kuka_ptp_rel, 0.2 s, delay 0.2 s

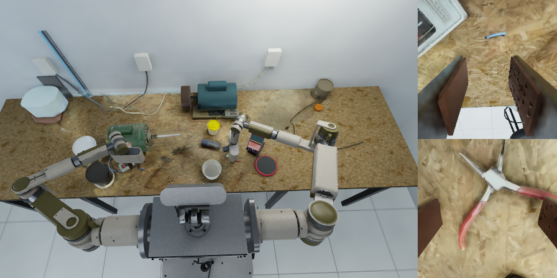R joints -18 68 -81 74 81 -28, 451 -172 27, 0 0 -100, 100 -3 0, 83. L joints 13 32 -117 -83 86 -56, 376 368 93, -8 0 -100, -6 -100 0, 34. Camera -100 -39 1272, 47 0 -88, -3 -100 -2

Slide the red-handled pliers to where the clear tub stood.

R: PTP_REL {A1 0.09, A2 0.72, A3 1.06, A4 0.28, A5 0.04, A6 -6.23}
R: GRIP(83.6)
L: GRIP(34.0)
